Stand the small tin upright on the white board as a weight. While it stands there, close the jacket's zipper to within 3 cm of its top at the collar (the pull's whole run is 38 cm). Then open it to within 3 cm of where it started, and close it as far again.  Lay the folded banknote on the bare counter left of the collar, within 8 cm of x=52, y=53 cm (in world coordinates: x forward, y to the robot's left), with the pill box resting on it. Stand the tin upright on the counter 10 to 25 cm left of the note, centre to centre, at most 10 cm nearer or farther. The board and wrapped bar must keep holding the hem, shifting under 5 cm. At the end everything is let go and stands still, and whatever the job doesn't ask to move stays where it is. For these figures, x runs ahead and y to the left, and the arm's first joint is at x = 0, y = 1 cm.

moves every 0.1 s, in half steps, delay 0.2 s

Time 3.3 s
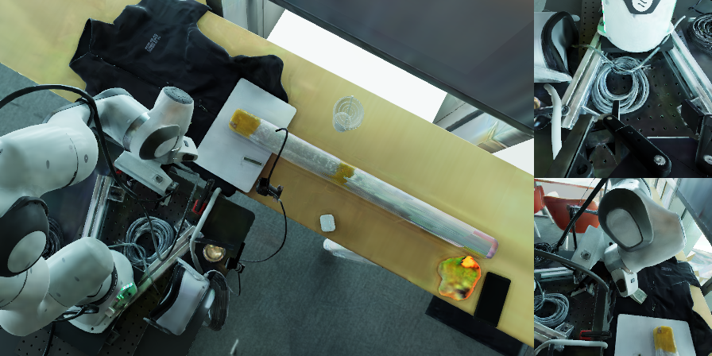C582 R419827280463569438414499551074e389690266

R668566474447502532500
R670576476444502537500
R669582478444502540500
R655582478447504542500
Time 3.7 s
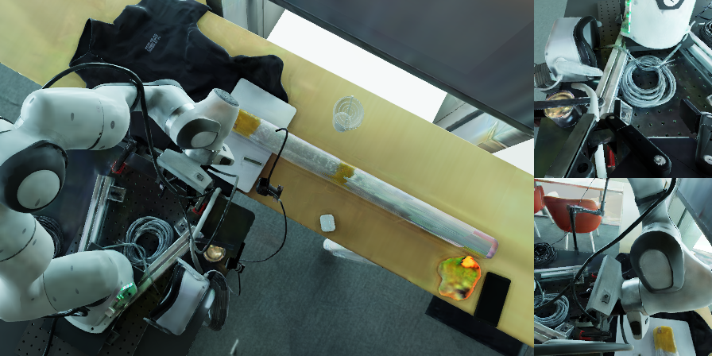C582 R439831276455556431416500555073e393708290

R644576478451504541500
R609566464465508533500
R580554449482510522500
R545540435494514513500
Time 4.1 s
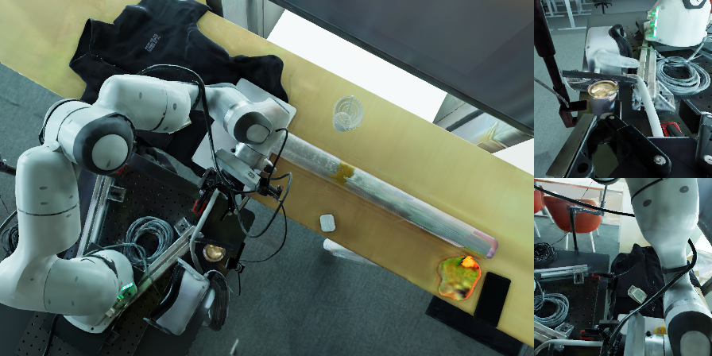C582 R461841272445533423419502559073e413738305

R518528430505518507500
R503520438509518504500
R498520443513516502500
R491516459509512503500
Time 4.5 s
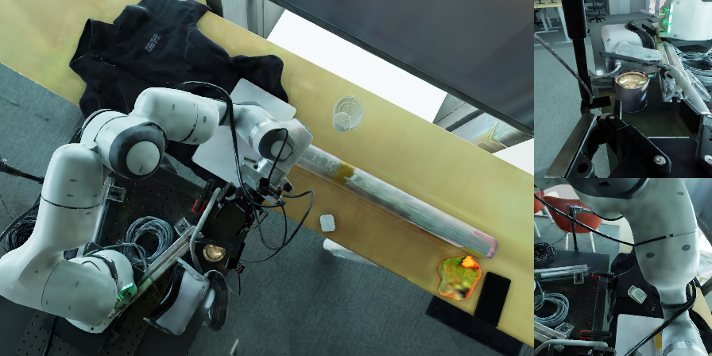C582 R470848261438529427424503565073e424751304

R484512477507508505500
R482508489507504507500
R483506495506502509500
R483506495506502509500
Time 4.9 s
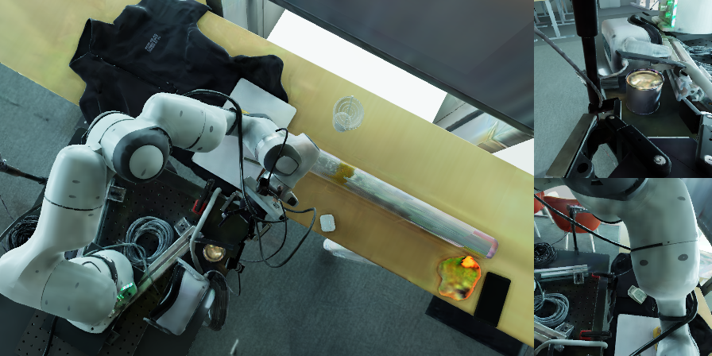C582 R471850257436531430427503568073e426750303

R483504495506502509500
R485504497505502507500
R487504498503502506500
R494502501
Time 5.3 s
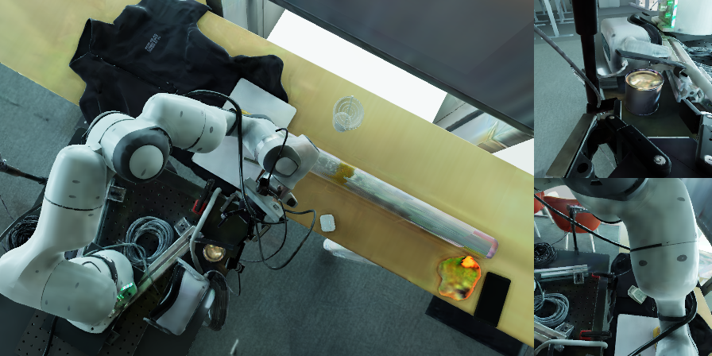C582 R470850256435531431427500568073e426750303

hold
hold
hold
hold
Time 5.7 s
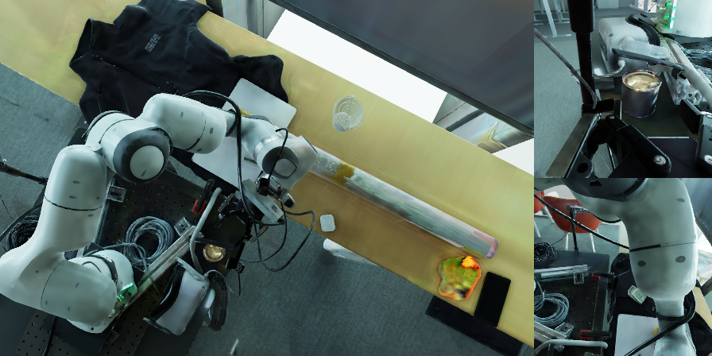C582 R469850256434530431428499569073e427750303

hold
hold
hold
hold
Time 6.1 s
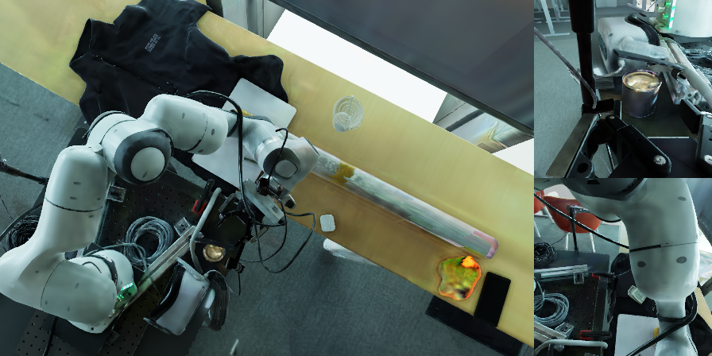C582 R469850256434531432428498569073e427749302

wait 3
R499502494
R496504491498496498500
R494506487
R491508483
R486508478498494498500
R486506478498494498500
R484506478498494498500
R484504478498494498500
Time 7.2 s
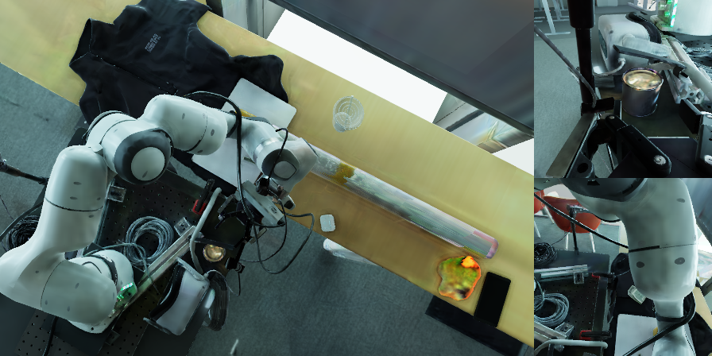C582 R468852255434531431427498569073e427749303

R484504478498494498500
R484502478
R484502477
R484502478
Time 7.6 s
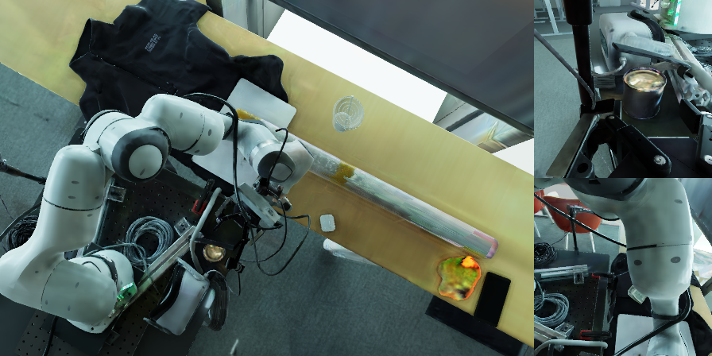C582 R467853254435531430426499568073e425749303

R484502478
R484500478
R484500480
R482500481
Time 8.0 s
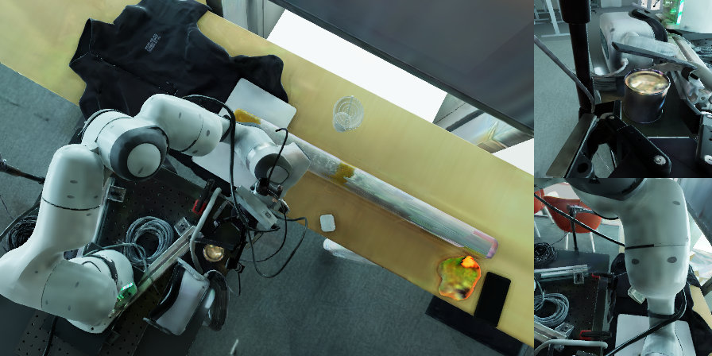C582 R465854251436531430426500567073e424749304

R482500481
R483500483
R483500483
R481500483
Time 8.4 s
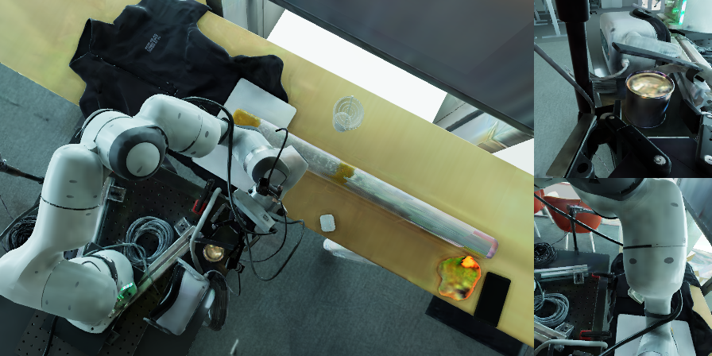C582 R463855249436530429426500567073e424749304

R481500483
R481500483
R481500483
R483500483
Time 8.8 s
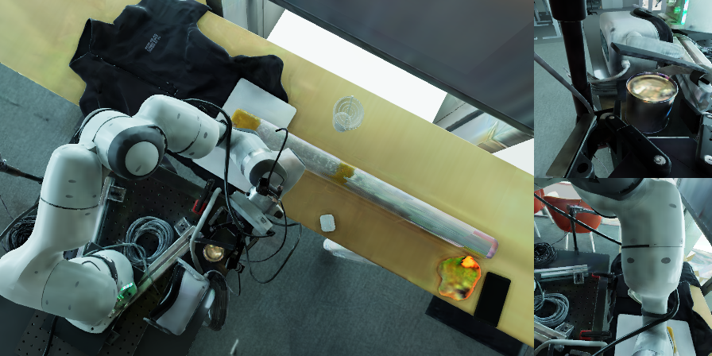C582 R462856247436530429426501567073e423749304

R485498486
R488498492
R491496496
R491496497
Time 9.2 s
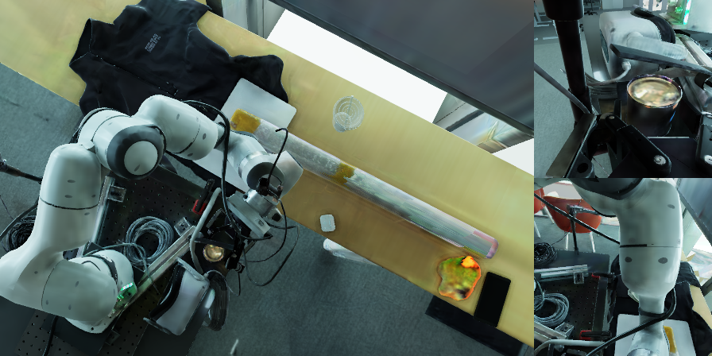C582 R461856246436530429426501567073e423749305

R493496497504500499478
R493496495504500499478
R493498495504500499481
R495498497502500500490
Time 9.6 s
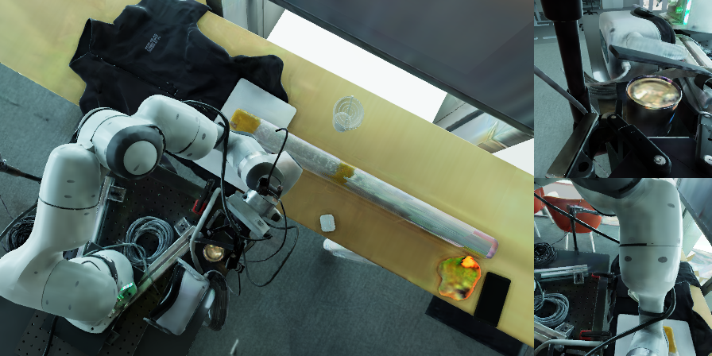C582 R460856246437530429425500567065e423749305

R498498498502500500490
R500498500500500500490
hold
hold
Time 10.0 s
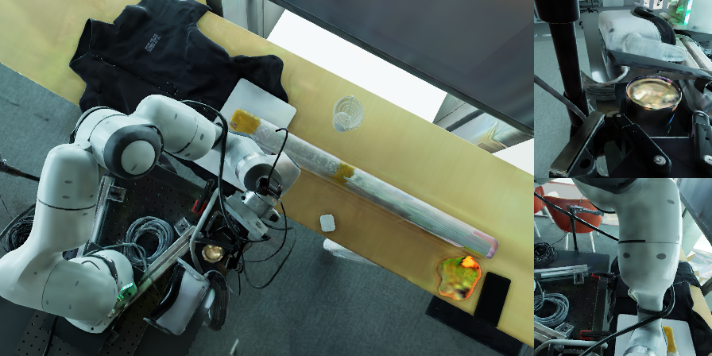C582 R459856245437531429425499566061e422747305

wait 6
R512494512
R522488522
R533480537
R541476546
R545474549
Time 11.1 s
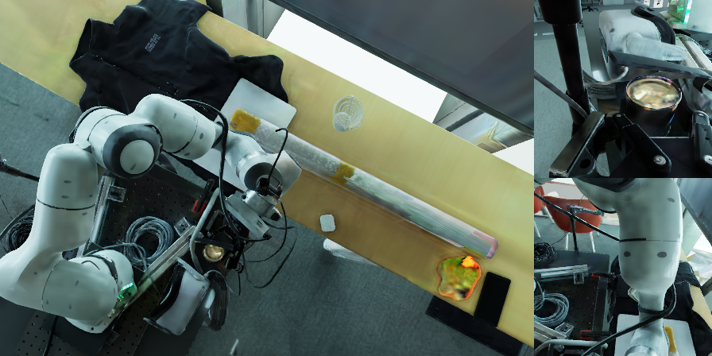C582 R461855247437532429425499566061e422747305

R549474548
R546476541
R544480533494502501490
R533486516492500501490
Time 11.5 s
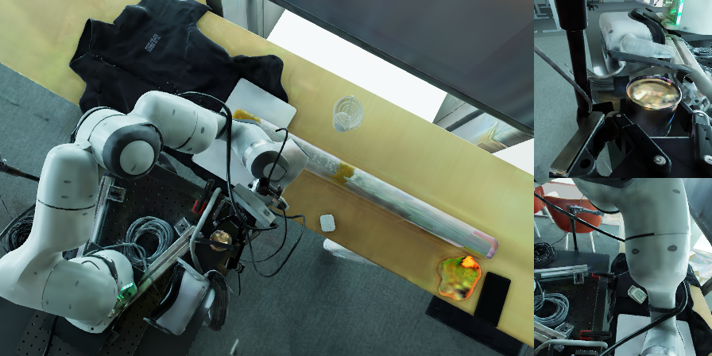C582 R465852254437533430425498566061e422747304

R525492504492500501490
R518496497490500502490
R513498494490500502490
R511498494490500502490
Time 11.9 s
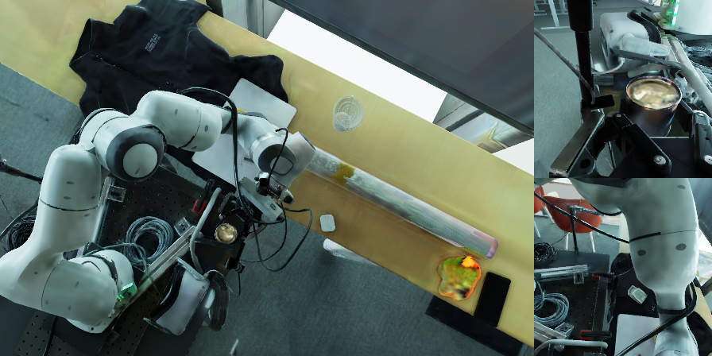C582 R469850258437534431425497567061e424747303

R511498494490500502490
R509500496492500501490
R506502499
hold
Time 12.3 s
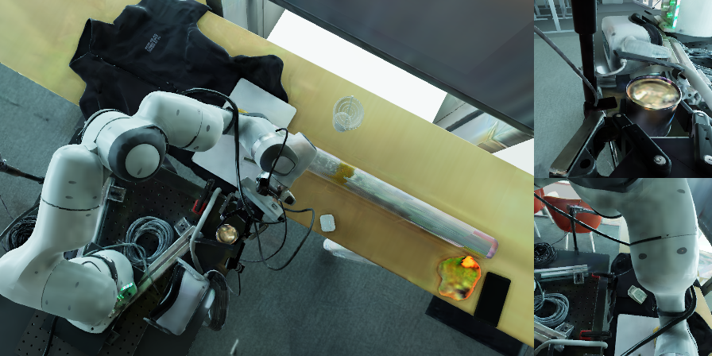C582 R470849257437532430425499567061e425748303

hold
R499498504
R498498502
hold
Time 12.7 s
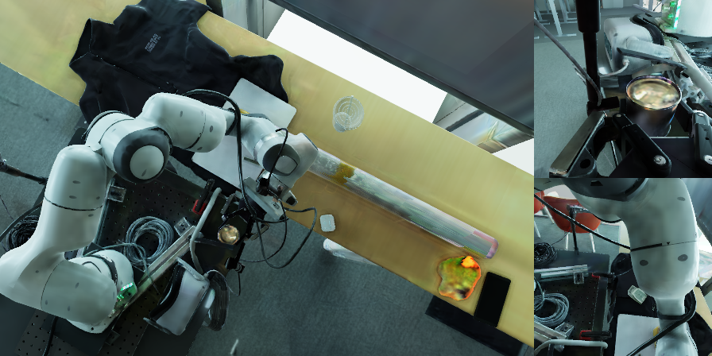C582 R471850257437530429425500567061e426750303

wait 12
R506494513502474500490
R515490526502448500490
R519488539504426499490
R515486548504414499490
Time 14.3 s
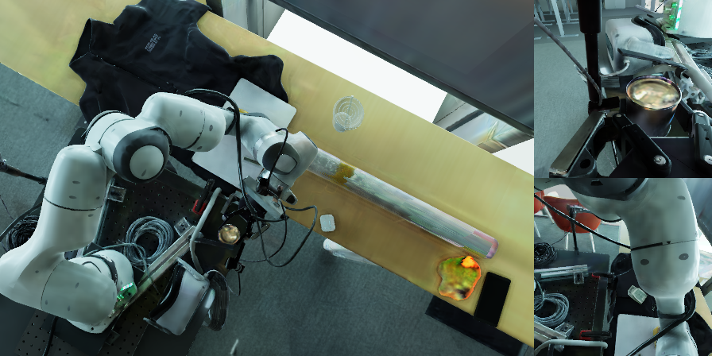C582 R472850257440530426423500563061e424749304

R508484547504408499490
R507484541504408501490
R503480538505420503490
R501474538503430504490
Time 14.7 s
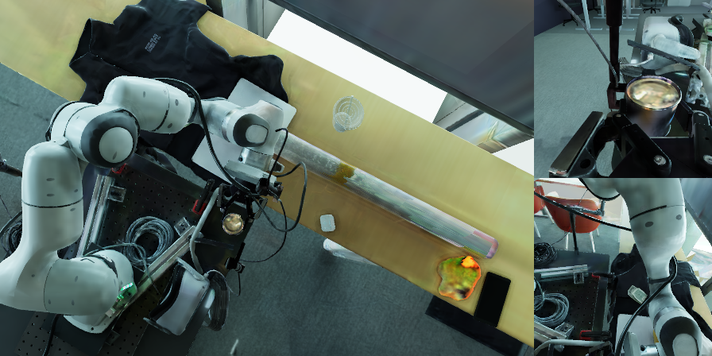C582 R475848265475531408404501527061e408744308

R486462559503434504490
R474452580505432503490
R454448606505424503490
R439446625505418503490
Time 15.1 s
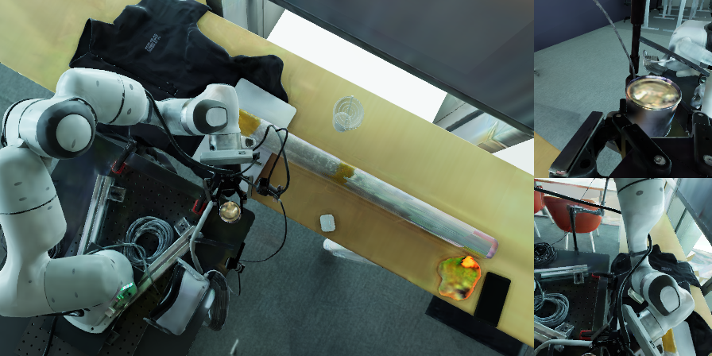C582 R473845276515531406401500485061e386736308

R438468639502432502490
R445490646504446499490
R469518644504464499490
R491540644502474498490
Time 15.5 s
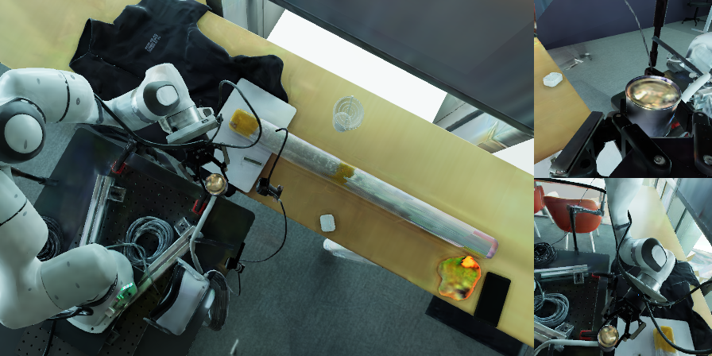C582 R463840294545532416412498452061e370729303

R507562617499484496490
R516580591497492494490
R518582556495496493490
R518578531493500493490
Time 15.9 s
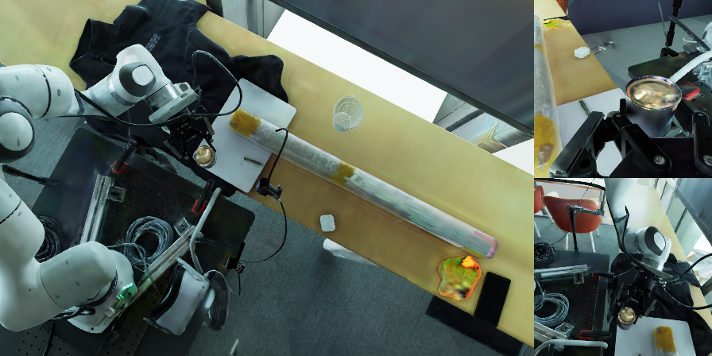C582 R457845313555537425420499440061e365731303

R513564518495502493490
R508550513495502495490
R506532511497502494490
R504520509
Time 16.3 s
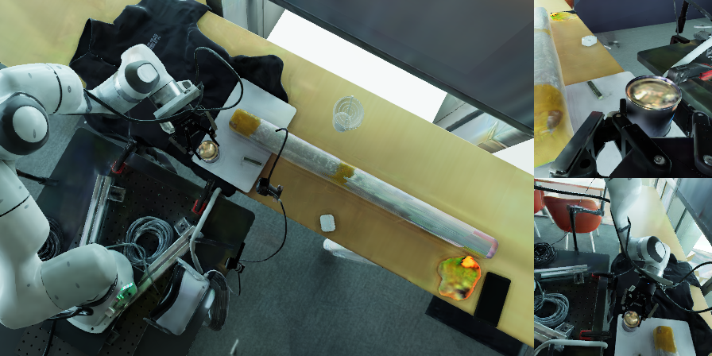C582 R458855317557535426421499438061e367741307

R504512509
R503510508
R503510506
R505508503
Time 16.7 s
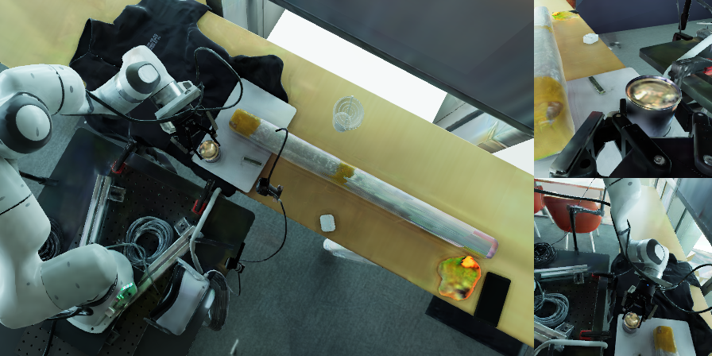C582 R458857318558534426422499438061e367744308

R507506503498502498519
R506502501498500498519
R504498501498500500519
R500498502500500502510
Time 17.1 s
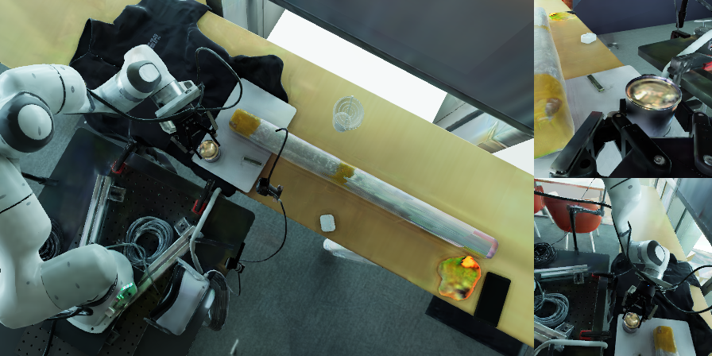C582 R458858318557533425420500439065e367746309

hold
hold
hold
hold
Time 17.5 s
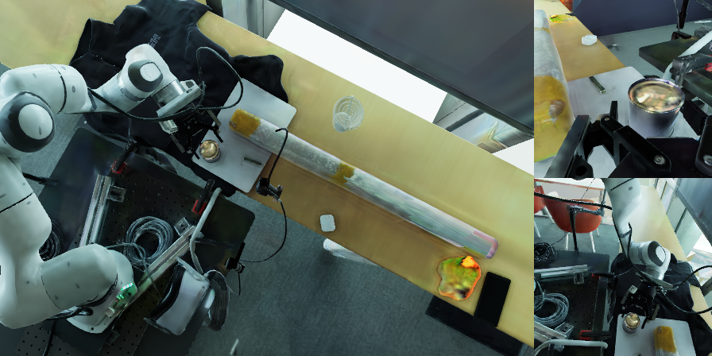C582 R459858319557532425420500440080e367747309

hold
hold
hold
hold
